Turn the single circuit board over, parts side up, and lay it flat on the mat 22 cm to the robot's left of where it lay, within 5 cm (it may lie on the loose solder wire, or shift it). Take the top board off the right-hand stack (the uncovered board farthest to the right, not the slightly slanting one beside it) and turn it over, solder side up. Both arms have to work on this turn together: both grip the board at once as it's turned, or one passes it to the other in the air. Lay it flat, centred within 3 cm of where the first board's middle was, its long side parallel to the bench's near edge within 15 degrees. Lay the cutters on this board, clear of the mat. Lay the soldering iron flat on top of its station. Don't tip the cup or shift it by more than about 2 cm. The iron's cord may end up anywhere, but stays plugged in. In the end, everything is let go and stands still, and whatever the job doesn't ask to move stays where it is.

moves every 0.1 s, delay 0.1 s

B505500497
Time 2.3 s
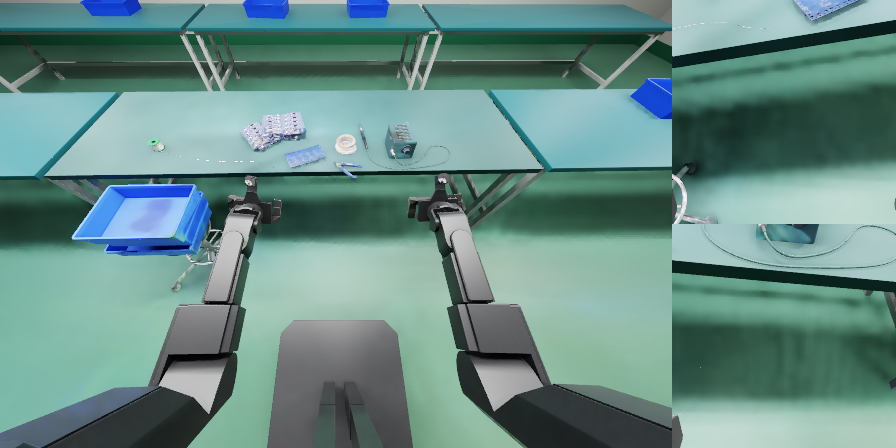C560 R576629350510553584599485499099e581606233 L440632349492555583599515499099e433606231

L502498502 B510500499
L502498502 B515500500
L501498502 B519501500
L501498501 B520501500
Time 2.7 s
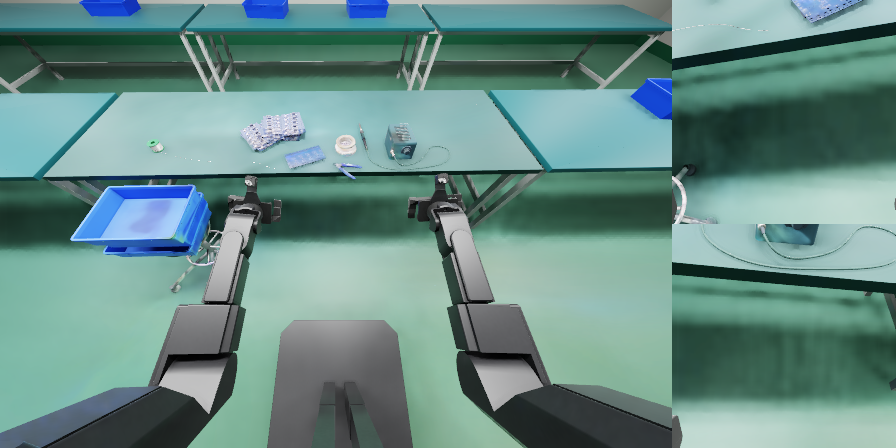C560 R577630351510553584599485498099e582607233 L441633350493555583599515499099e434607233

B521501500
B520501500
B520501500
B520501500
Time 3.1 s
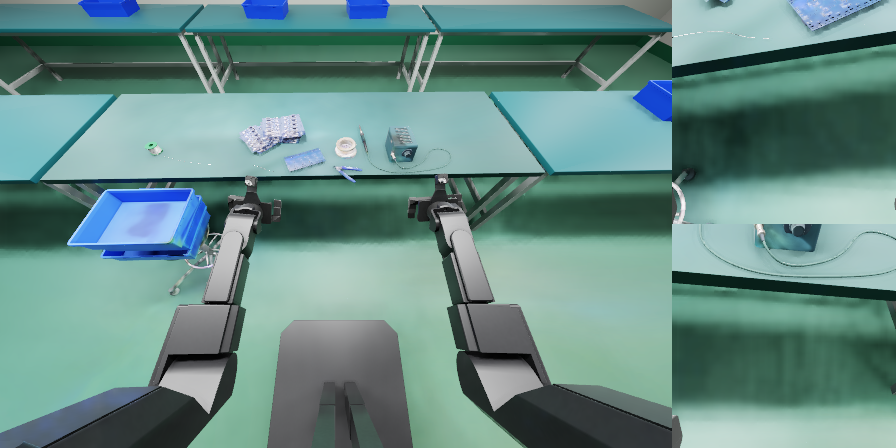C561 R574629345511553584599485497099e578606228 L438632346493555583599515498099e430606229

B520502500
B521502500
B521502500
B521502501
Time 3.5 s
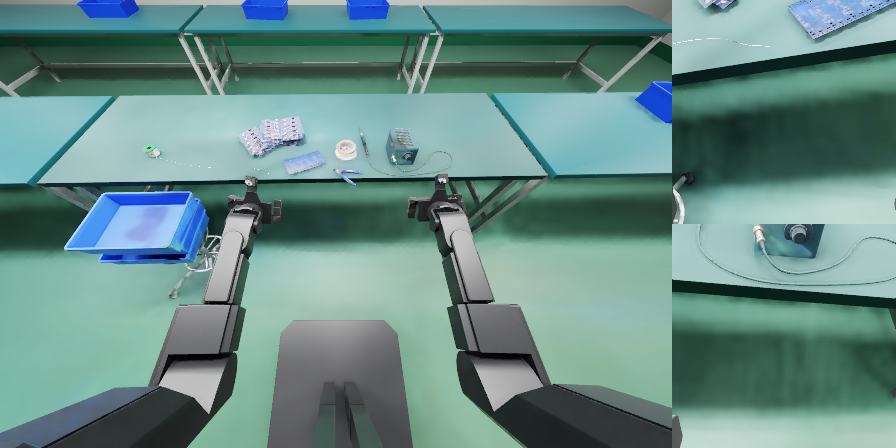C560 R575631351510553584599485498099e580607233 L439634351493555583599515499099e432608234

B521502501
B521501500
B520501500
B520501500
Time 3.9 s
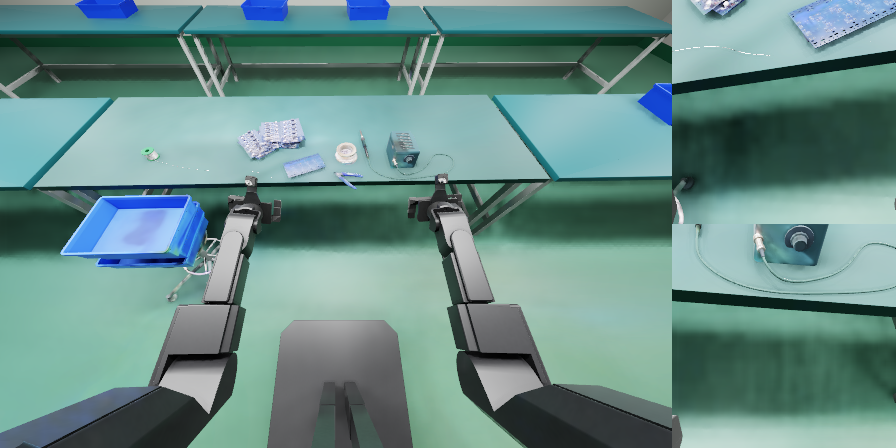C560 R572627352510553584599485498099e577603234 L436629351492555583599515499099e429603234

B520502500
B520502500
B521502501
B521502501
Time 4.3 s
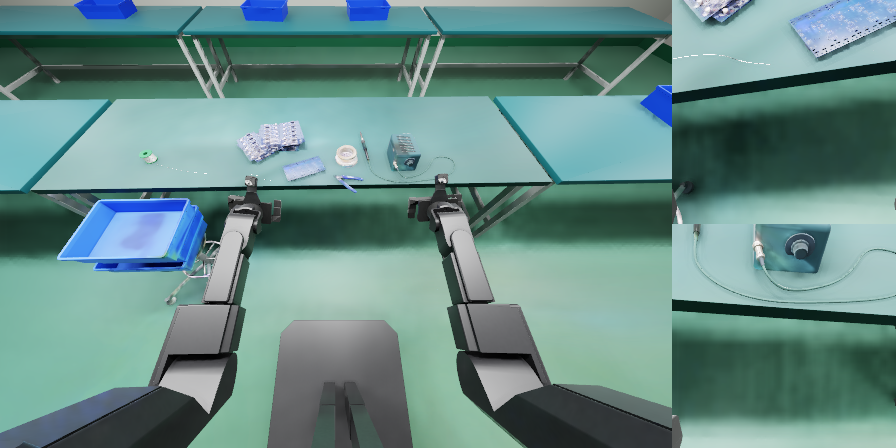C559 R576629353511553584599485497099e581606235 L440632353493555583599515498099e433606235

B521502500
B521502500
B520502500
B520501500
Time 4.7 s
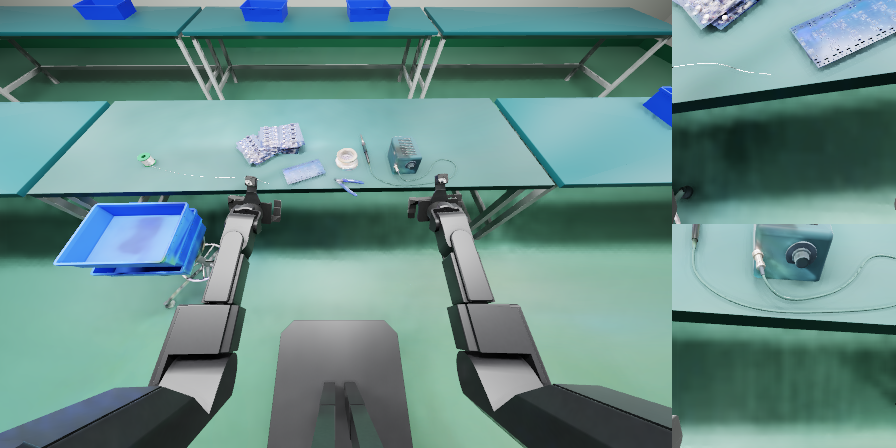C560 R580630343512553584599485496099e582607226 L444633345494555583599515497099e434607228

B520501500
B520501500
B521501501
B521502501
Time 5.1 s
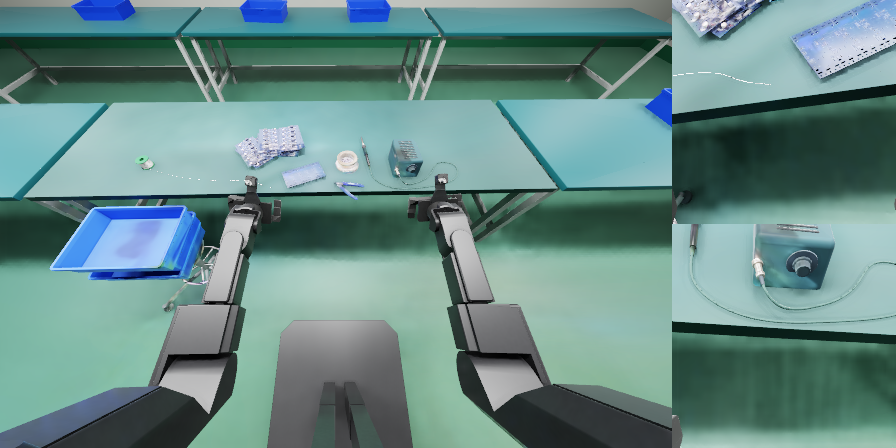C560 R574628357510553584599485498099e579604239 L438630356492555583599515499099e431605238

B521502500
B521502500
B520502500
B520502500
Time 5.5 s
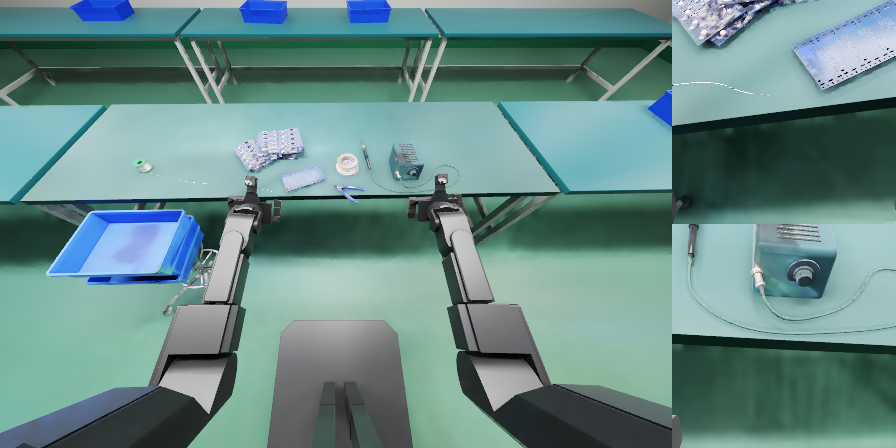C559 R577628351511553584599485497099e580604233 L441630352494555583599515498099e432604234

B520502500
B520502501
B521502501
B521501500
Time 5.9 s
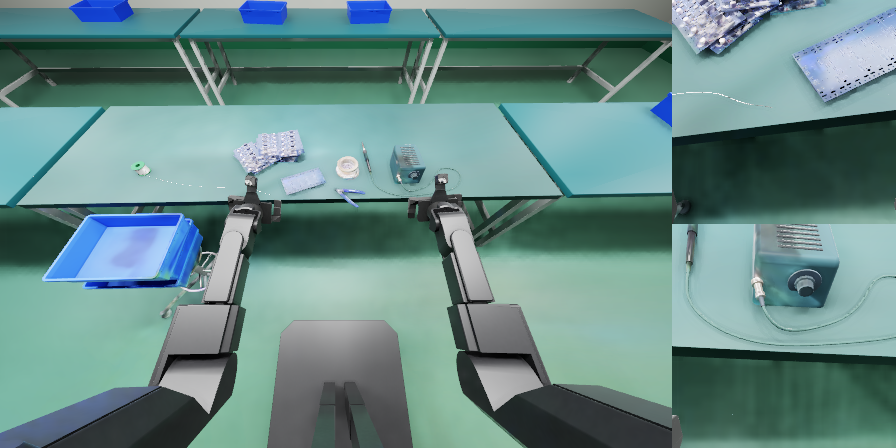C560 R577629355510553584599485499099e582606237 L441632353492555583599515499099e435606236

B521501500
B521501500
B520502501
B520502501
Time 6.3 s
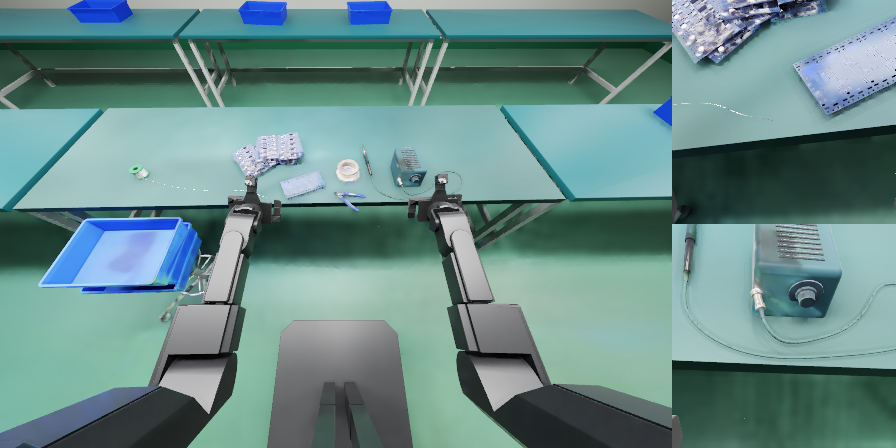C560 R574632350510553584599485498099e579609232 L438635349492555583599515499099e431609232

B520502500
B520502501
B521501501
B521501501
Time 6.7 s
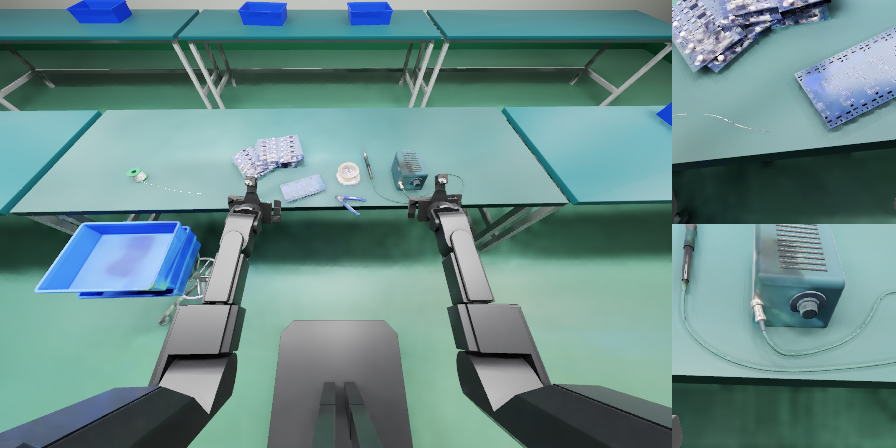C560 R576634350510553584599485498099e581611233 L440637349492555583599515499099e433611232

B521501500
B521502500
B520502501
B520502501
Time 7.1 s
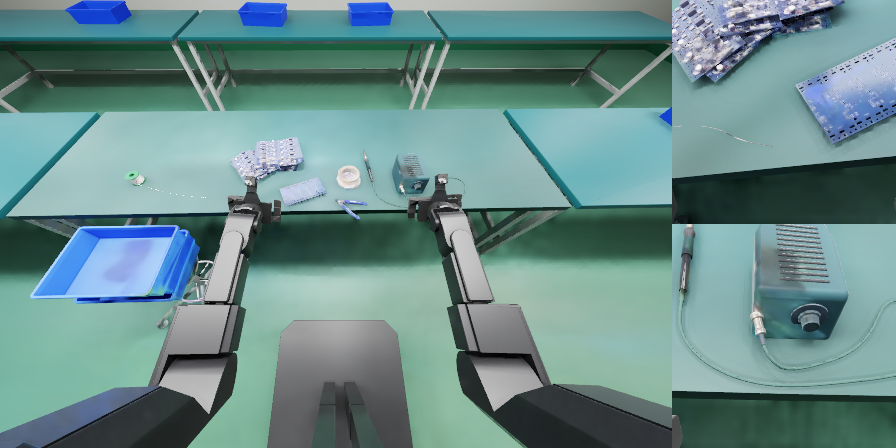C559 R574629353511553584599485497099e578605235 L438631353493555583599515498099e430606236

B520502500
B520502500
B521502501
B521502501
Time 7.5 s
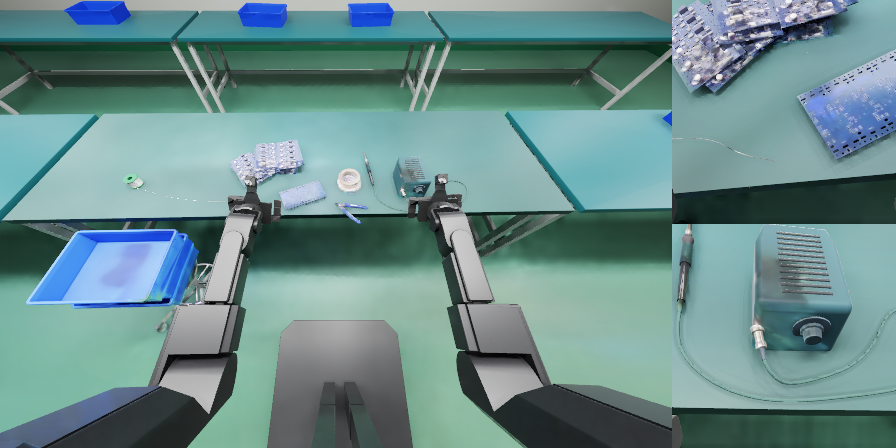C560 R580630348511553584599485497099e584607230 L444633348493555583599515498099e436607231

B521502501
B521501500
B520501500
B520501501
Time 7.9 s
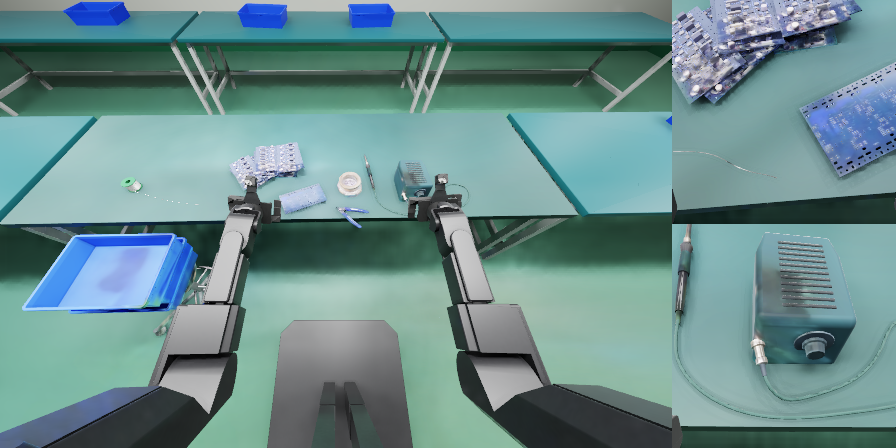C560 R576628351510553584599485499099e582604234 L440630350492555583599515500099e434604232

B520502501
B520502500
B521502500
B521502501
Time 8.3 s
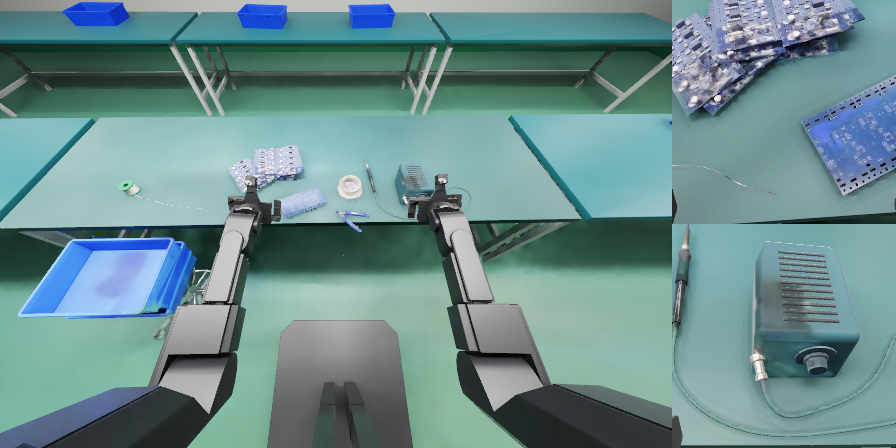C560 R577632354509553584599485499099e584608236 L441634351491555583599515500099e436608233

B521502501
B521502501
B520501500
B520501500
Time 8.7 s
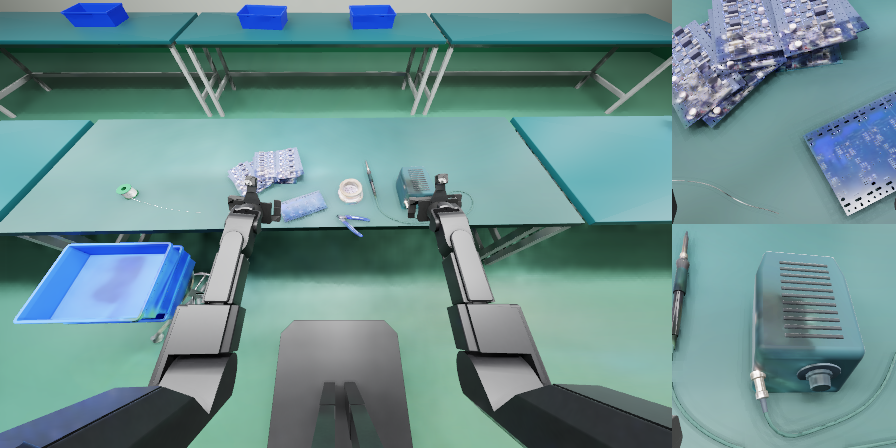C560 R576629348510553584599485499099e582605230 L440631346492555583599515499099e434605229

B520501501
B520502501
B521502500
B521502500
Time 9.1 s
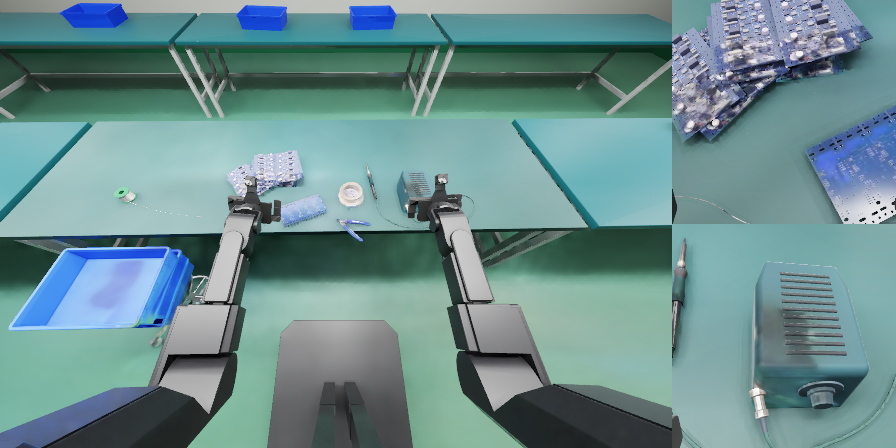C561 R573631346511553584599485497099e578607229 L437633346493555583599515498099e430607229

B521502501
B521502501
B520502501
B520502500
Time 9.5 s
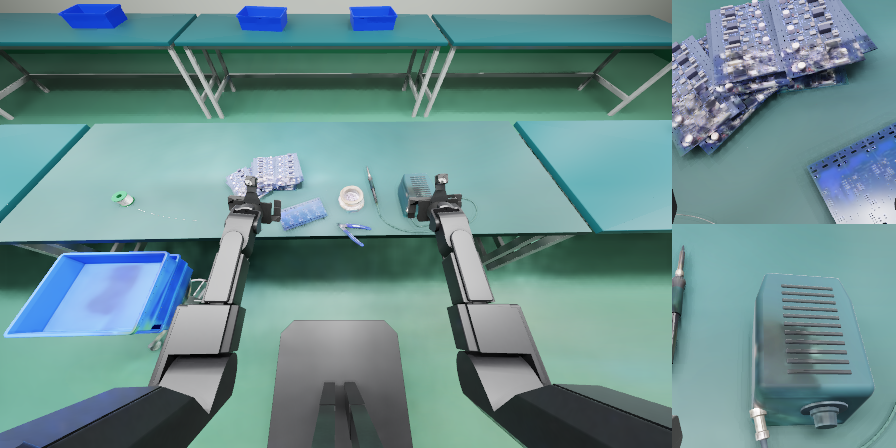C560 R574631349510553584599485497099e578607232 L438633349493555583599515498099e430607232

B520501500
B520501501
B521501501
B521502501
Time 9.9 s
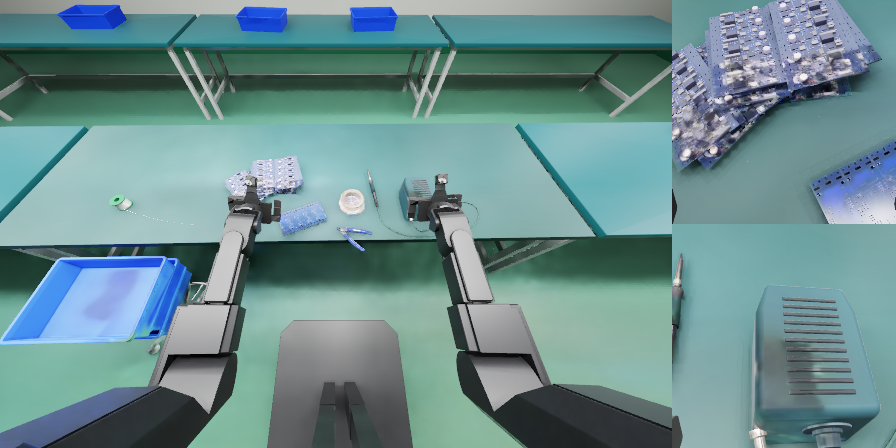C560 R576630351510553584599485498099e582606233 L440632350492555583599515499099e434606233

B521502500
B521502500
B520502500
B520502501
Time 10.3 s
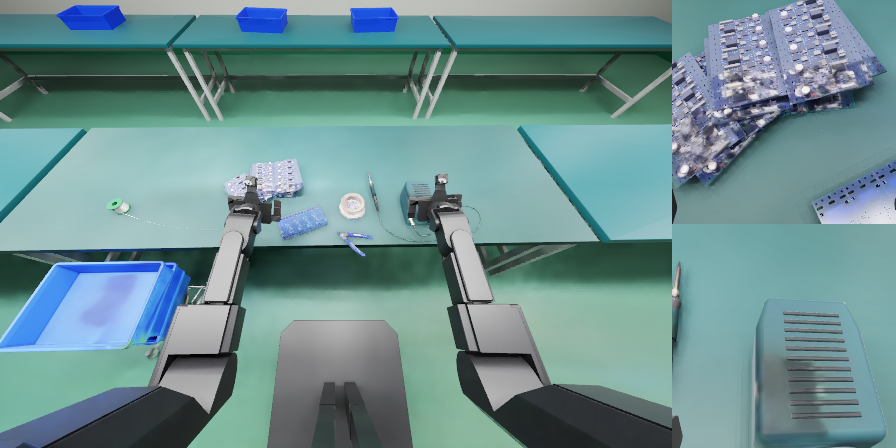C561 R575632348510553584599485498099e580608231 L439634347492555583599515499099e433608230

B520501501
B520501500
B521501501
B521502501
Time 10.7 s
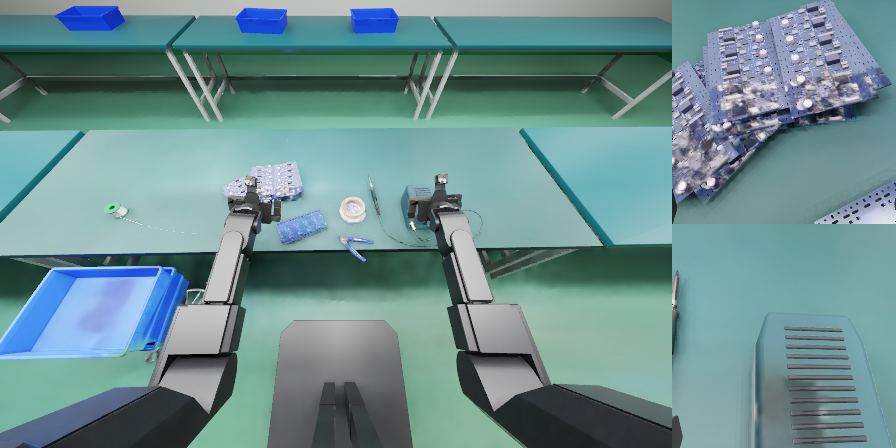C560 R574629351510553584599485498099e579606233 L438632350492555583599515499099e431606232

B521502500
B521502500
B520502501
B520502501
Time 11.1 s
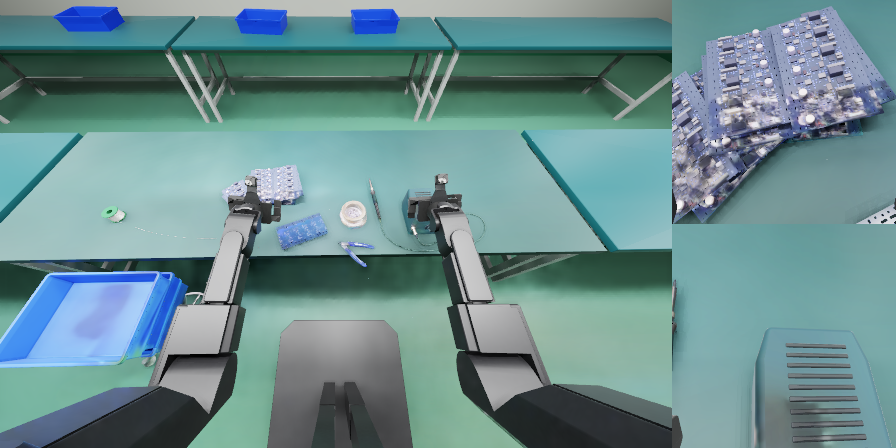C560 R575629349511553584599485497099e579605231 L439631349493555583599515498099e432605232

B520502501
B520502501
B521501500
B521501500
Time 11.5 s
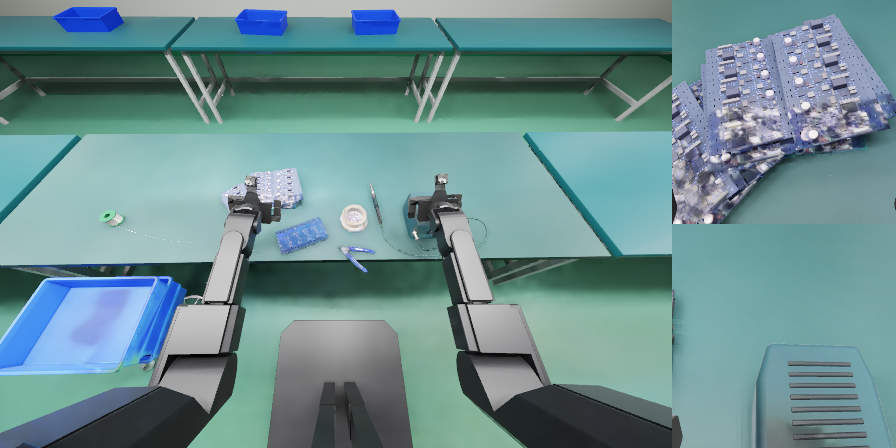C560 R573631351510553584599485499099e579607234 L437633349492555583599515500099e431607232

B521501500
B521502501
B520502501
B520502501
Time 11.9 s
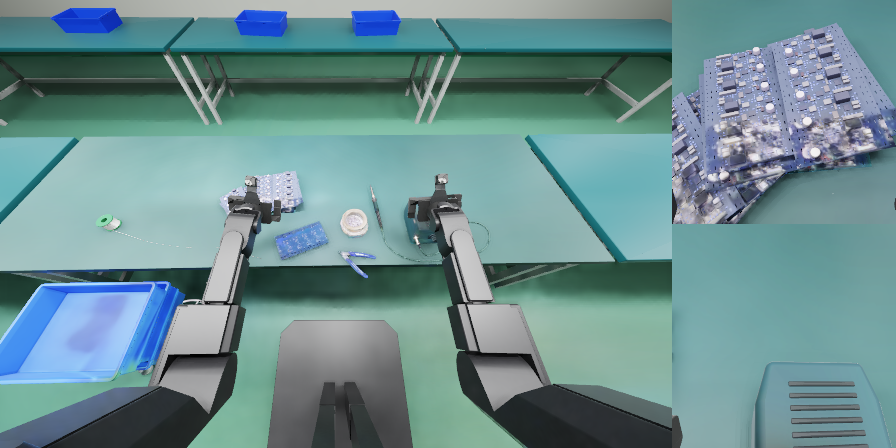C560 R577631351510553584599485498099e582607233 L441633350492555583599515499099e434608232

B520502500
B520502500
B521502501
B521502501
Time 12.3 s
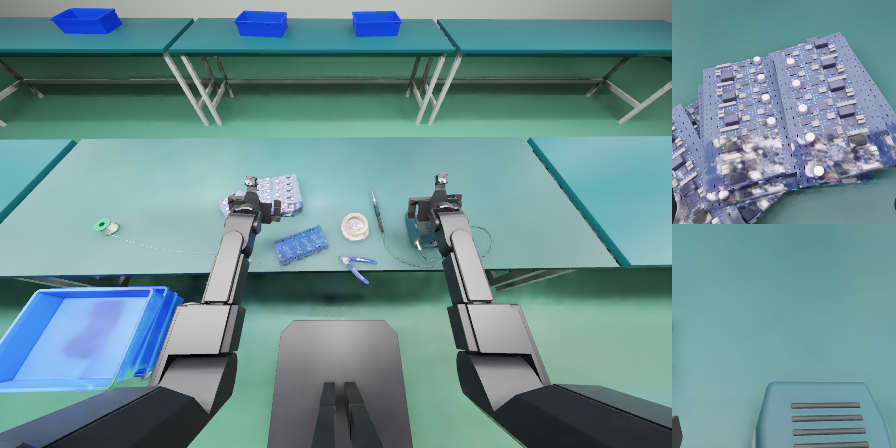C559 R575631354510553584599485498099e579608237 L439634354493555583599515499099e431608237

B521501501
B521501500
B520501500
B520502501
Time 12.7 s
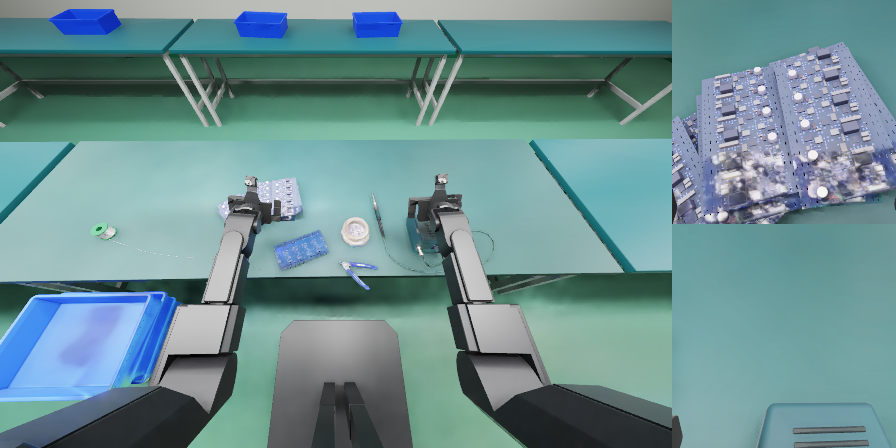C560 R575629351508553584599485500099e583606233 L439632347491555583599515501099e435606230

B520502501
B520502501
B521502500
B521502500
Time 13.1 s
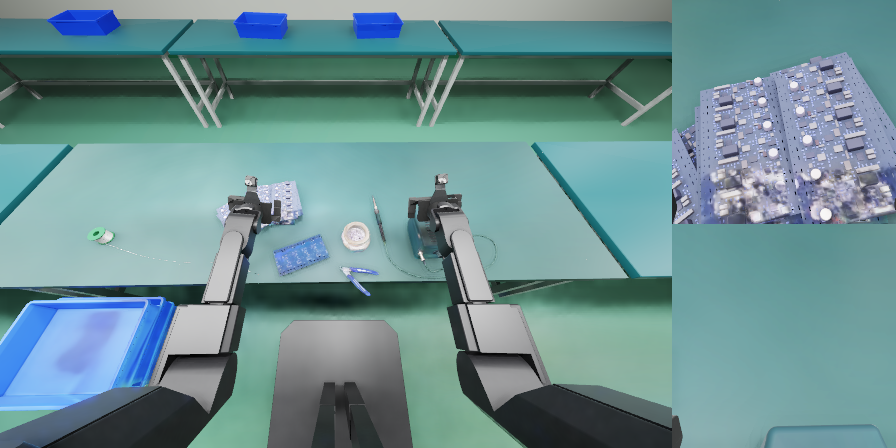C560 R575632350510553584599485498099e580608232 L439634349492555583599515499099e433608232

B521502501
B521501501
B520501500
B520501500
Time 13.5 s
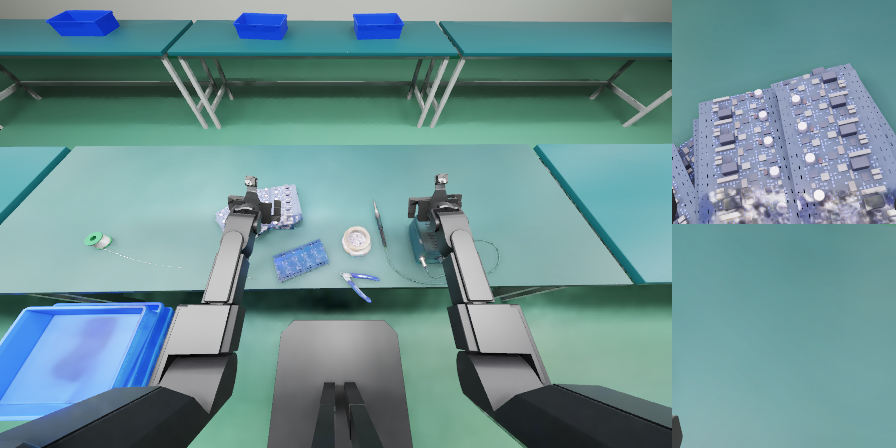C560 R570629347510553584599485497099e574606229 L434632347493555583599515498099e426606230

B520502501
B515502500
B511502500
B506501501
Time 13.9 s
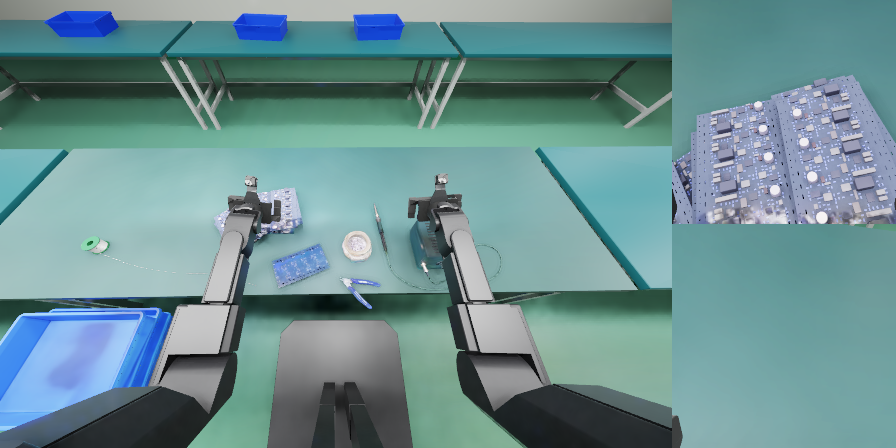C559 R576629353511553584599485497099e580606235 L440632353493555583599515498099e432606236

hold
hold
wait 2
L502502496500501502500
L504503492500501504500
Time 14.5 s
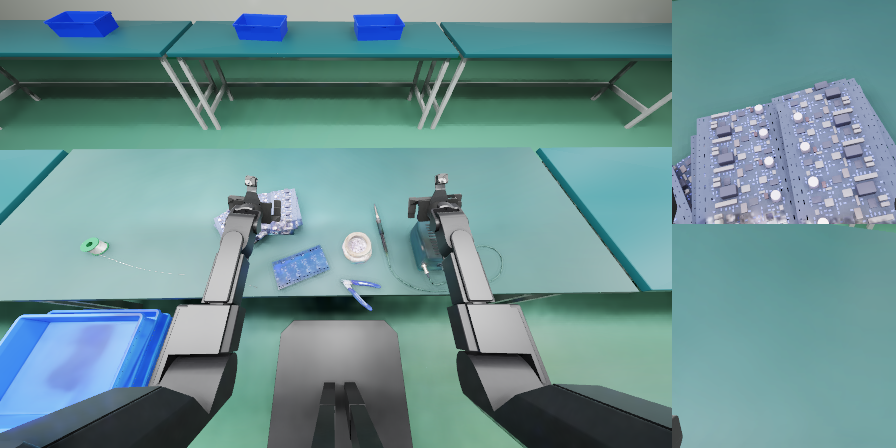C559 R576629352511553584599485497099e580606235 L440632353493555583599516498099e432606235

L510506482500503510494
L516513471499505514494
L521518464497507515492
L521516464498507515495
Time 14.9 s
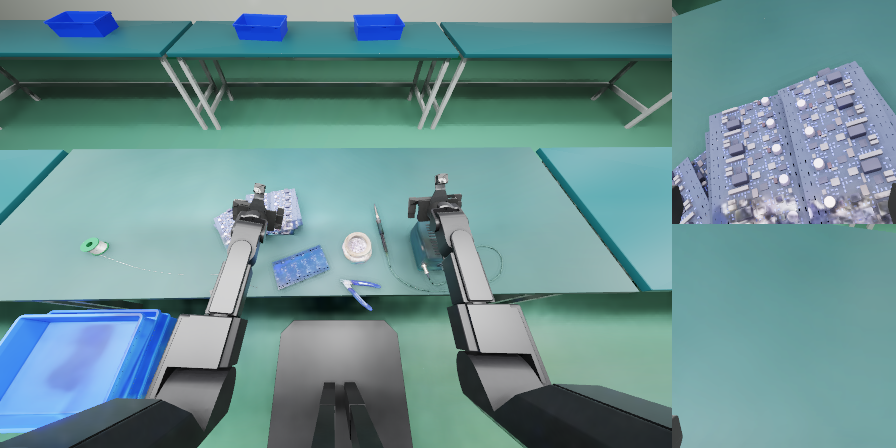C559 R576629352511553584599485497099e580606235 L443634347488553584595531494092e432606231

L516509475499505510500
L516510474499505511495
L516509471500505515495
L518512472498505510500
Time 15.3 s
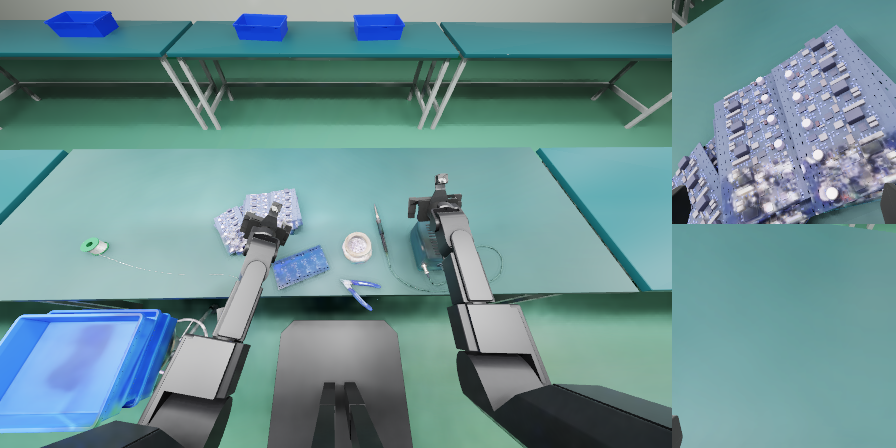C559 R576629352511553584599485497099e580606235 L448636337483550585586549489085e432606223

L517515470497505511495
L516510471500506515495
L517512473498505510500
L517516470497505510494
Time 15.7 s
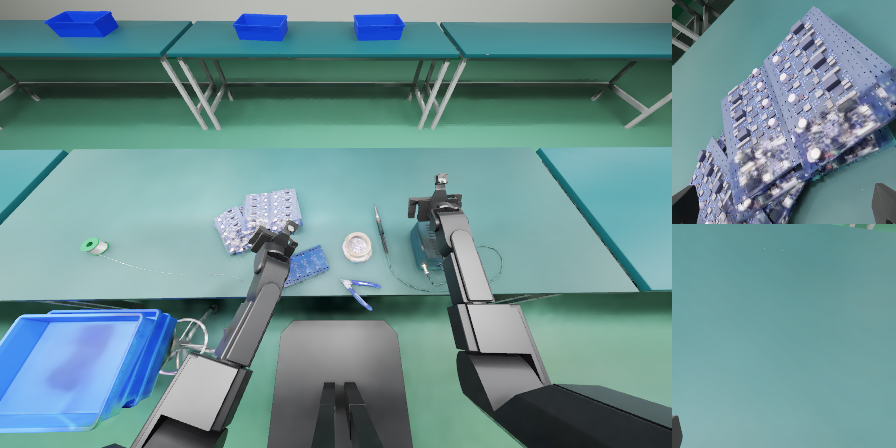C559 R576629352511553584599485497099e580606235 L453639328479546586576563484078e432606216

L516511471499505515494
L516514472498505510500
L516518469497505510495
L516516468498505515495
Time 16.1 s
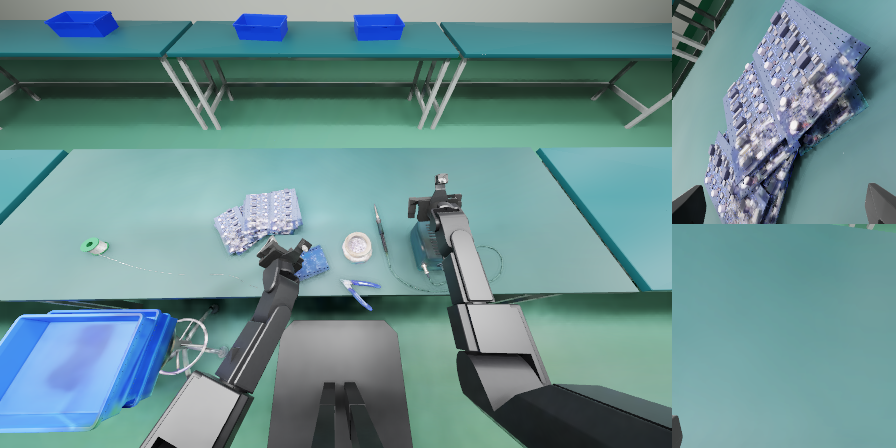C559 R576629352511553584599485497099e580606235 L458642318477542588561576479071e432605209

L516518471496504511500
L517521467495504510496
L518517468498505513495
L519519468497504510500
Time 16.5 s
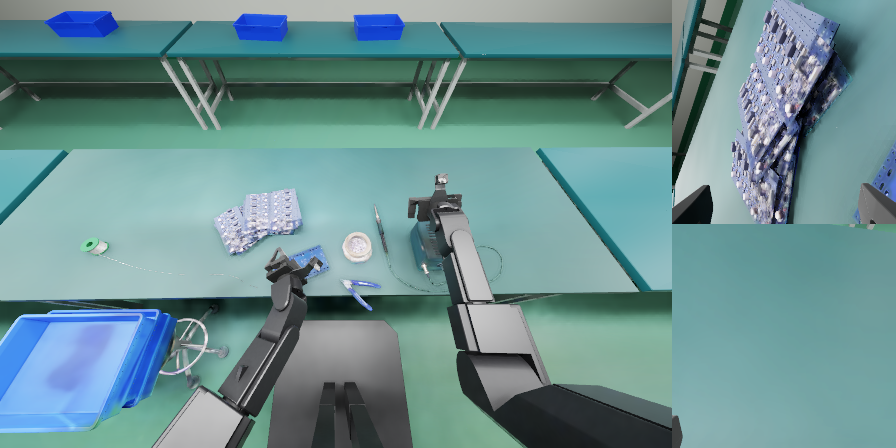C559 R576629352511553584599485497099e580606235 L463644309474537589544587477064e433604205

L519523464495504510500
L519518465497505513500
L520520463496505512500
L519523464496504510494
